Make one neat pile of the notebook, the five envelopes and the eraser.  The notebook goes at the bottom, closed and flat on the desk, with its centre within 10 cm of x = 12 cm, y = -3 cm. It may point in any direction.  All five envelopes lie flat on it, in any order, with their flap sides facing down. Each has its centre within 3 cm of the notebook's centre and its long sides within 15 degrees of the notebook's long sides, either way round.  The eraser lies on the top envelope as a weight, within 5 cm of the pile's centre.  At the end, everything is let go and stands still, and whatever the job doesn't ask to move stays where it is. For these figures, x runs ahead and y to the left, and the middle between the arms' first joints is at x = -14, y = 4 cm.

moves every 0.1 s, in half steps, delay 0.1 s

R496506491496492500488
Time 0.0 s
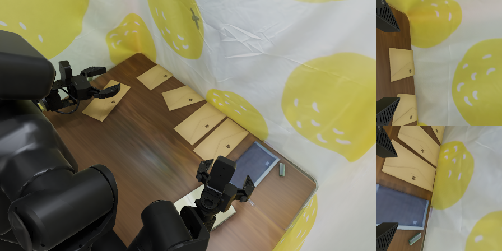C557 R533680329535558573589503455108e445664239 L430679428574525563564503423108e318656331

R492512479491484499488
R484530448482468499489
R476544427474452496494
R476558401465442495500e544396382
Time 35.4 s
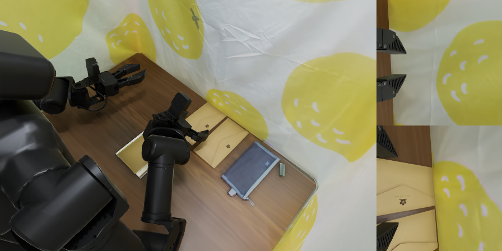C557 R511705387552566554569505427107e473671271 L455675433574517565566500425038e321659376

R496498502
R496498502
hold
hold
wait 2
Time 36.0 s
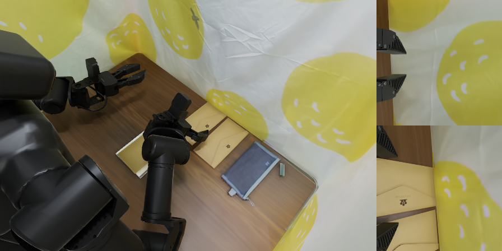C557 R511704388552566554569505427107e473671271 L455675433574517565566500425038e321659376

hold
hold
R495514501
R492528502
R493532500
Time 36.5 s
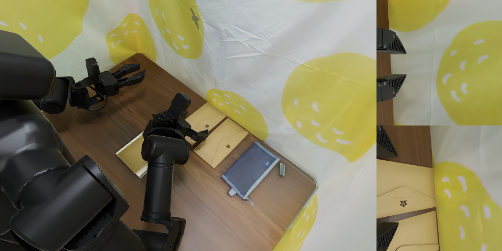C557 R510706388552566554568506427107e473671271 L455675433574517565566500425038e321659376

R497526498
R499518497
R499516497e511496493
R492510505e511496502
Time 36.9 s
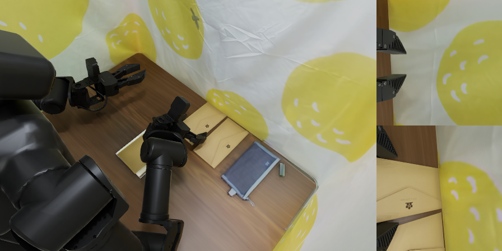C557 R510710389552566554568506427107e472671271 L455675433574517565566500425038e321659376

R487508511
R488510509497498498500
R491512504493498496500
R496512500493498496500
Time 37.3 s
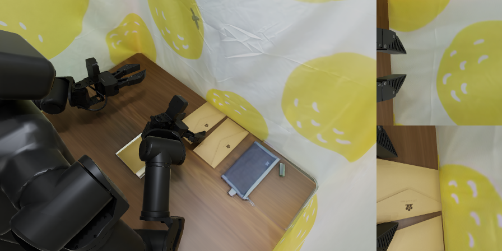C557 R509710390554565553568503427108e473671272 L455675433574517565566500425038e321659376

R496512500494498499500
R495510497496498500489
R493506496497498501488e514496497
R493506496497498501490e516494496 L503498490492508498500
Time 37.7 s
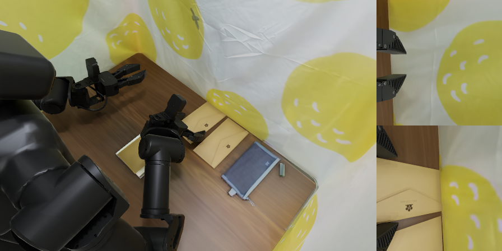C557 R509710390555565552568501427104e474671273 L455675433574517565566500425038e320658377

R493508496497498501492 L504494481486516496500
R494500494498498499493 L505482465474532493500
R495490492500498500493 L508474449461546491500
R485456491508494495490 L506464443453556488500
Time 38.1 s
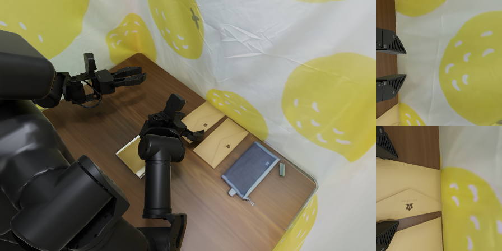C557 R507709390554566553570501428104e476670271 L457673425587524542547480414038e316652382

R476426490515488490490 L508464437448562489500
R457410490529476483490 L506466440450562491500
R441406493540468477490 L507468441449562488500e525474562
R429422494545460471490 L517476452457550490500e544506550
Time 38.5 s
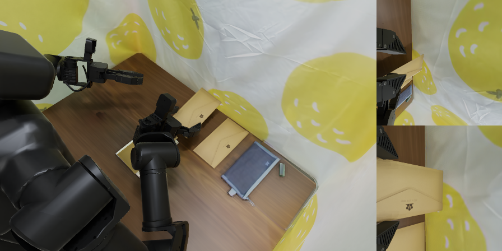C557 R500691390551546572580506440104e479667261 L458666408597521486501442418038e315642394

R426432502549456469490 L528484461466538494500
R429446501549456469490 L532492470480524495500
R435454503546458470490e496488465 L533498485490512497500
R456474499532472478490e489498487 L519500493497504498500
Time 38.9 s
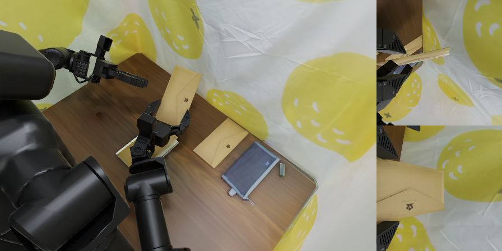C557 R485674392529503596596504471104e482662248 L464664402593514465485430431038e322645400

R478490498519484488490 L507498500
R489494503509492494490
R497500501
hold
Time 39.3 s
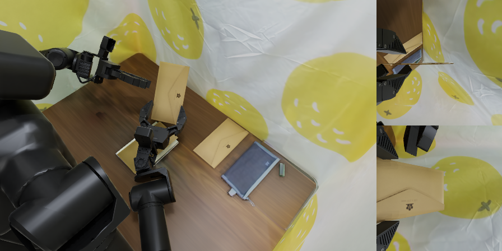C557 R482672392523494597597501477104e481662247 L464664402593514465484430431038e324647401

hold
hold
L518504494
L533506487
L544506482499502502478
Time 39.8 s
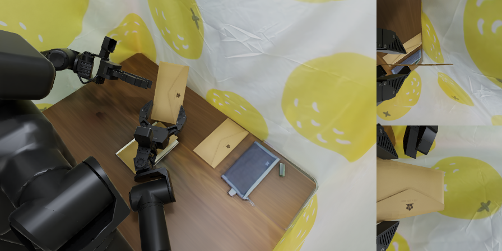C557 R482672392523493597597501477104e481662247 L468665400593514465484430431038e327649400

L546506481500502500478
L530502490500500500467
L510502495498500499478
R500500500500500500504 L502500501500500500489
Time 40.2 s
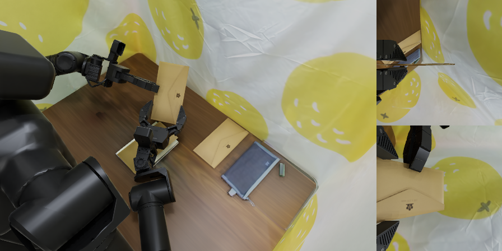C557 R482672392523493597597501477104e481662247 L474666398592514465484429431002e332653400

R500500500500500500490
R501500498500500500504
R499500497 L500500500
R496496484
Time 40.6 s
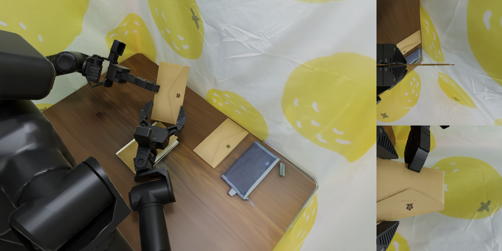C557 R482673392523494597597501477105e482661246 L474666398592514464484429431002e332653400

R494492471
R505492461 L497498493510506495499
R517494457500502500500 L492498486522512490499
R558496439500512500500 L486500473547522484499
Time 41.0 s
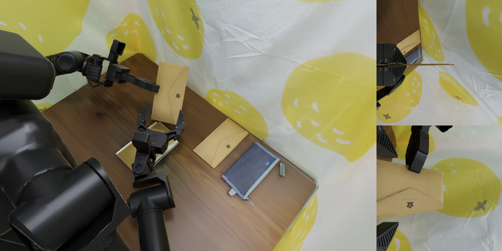C557 R483671385523493597597500477107e483657241 L473666397592514462479436426002e332652401

R591498427500520500500 L479500461566530477499
R616508428495524501500 L476498455573536472499
R627514434492526505500e506462459 L473500451575538473499
R613534449474530517500e511460462 L473500451578540472499
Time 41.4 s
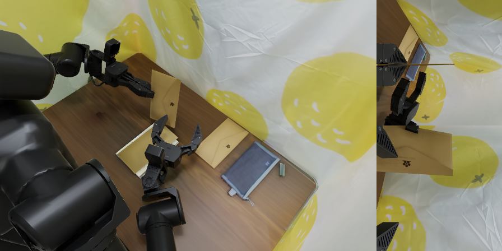C557 R504672371538496593593502462107e488649234 L468666390584521450452486413002e332650404

R596558458455532531500 L473500451579540471499e505492510
R570562470445530541500 L473508451580540469499e505496508
R563566477439532547500 L473512451580540469499
R555562494448526539500 L474524454579538471499
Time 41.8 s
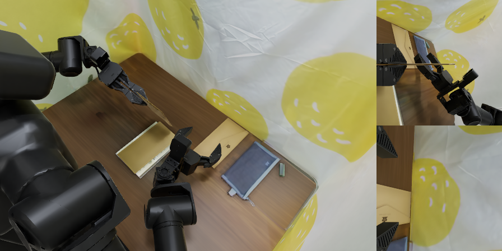C557 R520692362552547571578507438107e493645233 L463668381575536444434546440002e332647406

R558560509461520530500 L474530454576538471499
R546556516478514517500e496548561 L474536454575538473499
R535538523494506506500e483540539 L474538454576538471499
R513524513 L474544454576538471499
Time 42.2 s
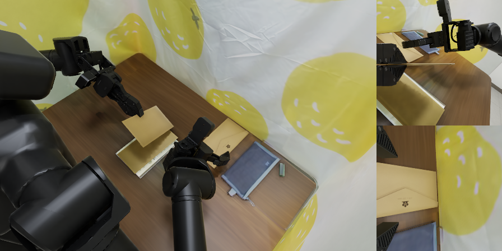C557 R528703364550566556572505431107e496650243 L458676373570552451438579496002e333646408

R508506502 L472550453575538473499
R505496503 L479550461555528479499
R503496502 L483550466534520486499
R503496502 L490540482516510496499
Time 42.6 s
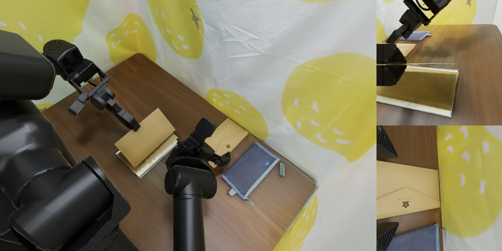C557 R528704364549567556571505430107e495652244 L454687367570560461455579541002e332645408

R503496502 L494526487e501516487
L499514497e499512490
L498508499
L499504502
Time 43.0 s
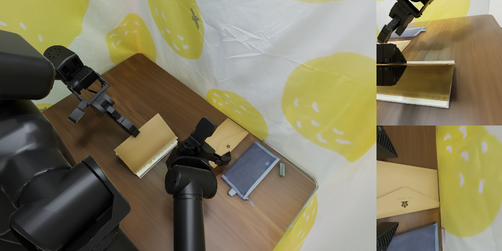C557 R529704364550566556571505430107e495652244 L454689365569560460456579543002e332647406

L499504502
L499504502
L499504502
L499504502
L499504502
L499504502
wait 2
R498516499 L499508502500500500515
R498534499 L498512503500500500515
R495538497 L496524500498500499512
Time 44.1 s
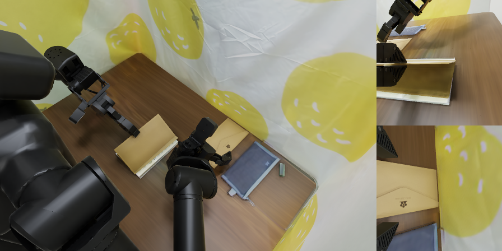C557 R529706365550566556571506430107e494652244 L454692366569561461455578543011e332647406

R493530496 L496536500498500499505
R497518498 L493544500
R497516498 L495538501
R490510505 L482520510
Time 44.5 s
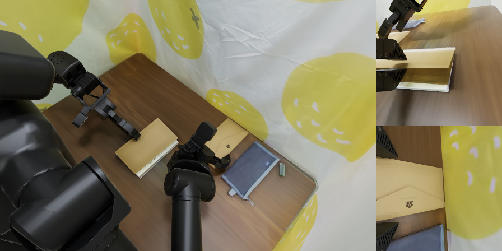C557 R529710364550566556571506430107e493654245 L452700367569561462455578544016e330647405

R481510512 L470502522
R480510509497498498500 L470478531
R486512503493498496500 L474460527
R491512499493500496500 L491462515488496500522
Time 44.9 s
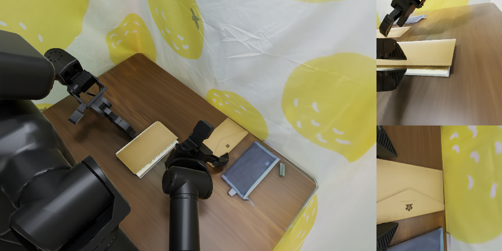C557 R528710366552565555571503430108e492655247 L446699373569562461454578543016e326642407

R491512499 L502472508480490502522
R491510499497498501489 L510472518460474508517
R490508497497498501489 L516464528444462515506
R490508494497498501490 L517464538435456519500
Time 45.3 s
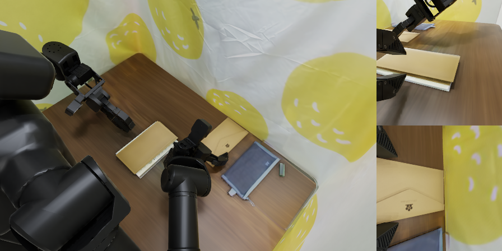C557 R528710367553565554571501430104e492656248 L447693376571555457444582512037e324638407

R490510494496498502492 L517460541429454520500
R488500493499498502493 L516462543429452520500
R488488493499498502493 L517462541429452520500
R468450502508492495490 L515460537426456521500e482496487
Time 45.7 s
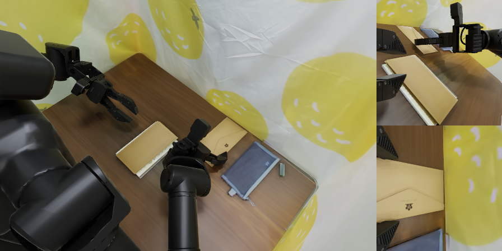C557 R526710366552566554572501430104e492655246 L451685384579544457439563452037e322637406

R452414510519486488490e490486463 L516456535425458520500e484498488
R420406528532476482490e474490454 L520452536422462521500
R401410540540470480490 L519454535420468520500
R381430554544464478490 L519454537420470517500
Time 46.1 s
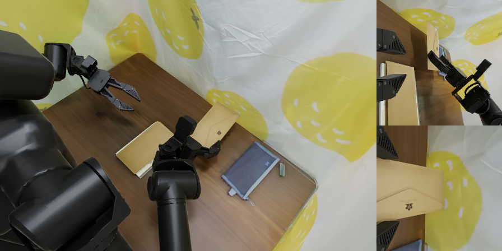C557 R513690373550544575582505443104e488655241 L454676392585532457452513413037e320636405

R378442566548460475490 L518458539420472517500
R375452571548460475490 L518456539419472518500
R379450572548462475490e442550535 L519454542419472518500
R410464555535472481490e452544536 L527462533431476517500
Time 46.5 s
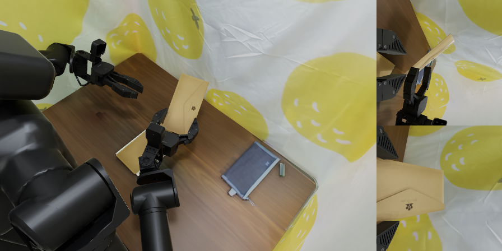C557 R489675388529504596596503471104e482658241 L457668399590519460472453416037e320638404

R446480535522484490504 L534472521442480514500e515532490
R478490517510492495500 L535478507465488507500e519538488
R491498506504498498490 L532486501485494502500
L521490501494496499500
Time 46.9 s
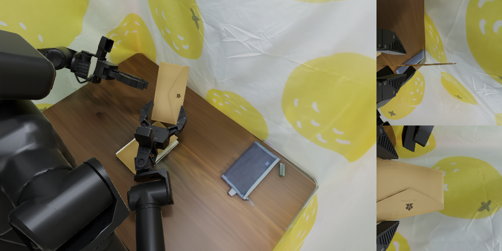C557 R483672392522494597597500478104e477663246 L464665402592515464484430430037e322642403

L508494498
L503496499
hold
hold
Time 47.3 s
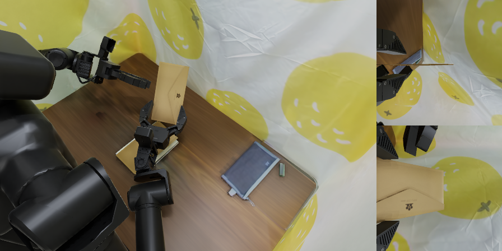C557 R482673392522493597597500478104e477663246 L464665402593514465484430431037e324644403

L501496498
L501496498
hold
hold
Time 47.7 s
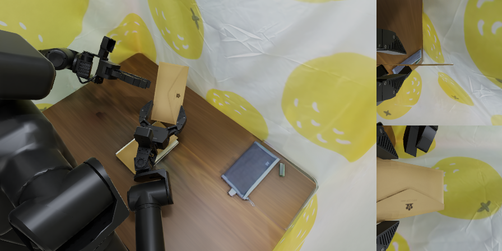C557 R482672392522493597597500478104e477663246 L465664402593514465484429431037e325645403

hold
L518502494
R500502500500500500504 L533504487
R500502500500500500490 L544508482500502500479
R500500500500500500493 L547508484500500500479
R500500500500500500493 L530506493500500500468
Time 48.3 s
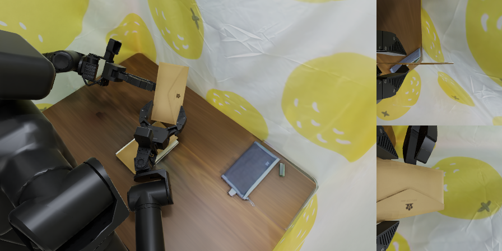C557 R482673392522493597597500478104e477663246 L473665399593513465484429431022e329649402

R500500500500500500493 L511504497502500501478
L501504503502500501488
hold
R499500497500500500514
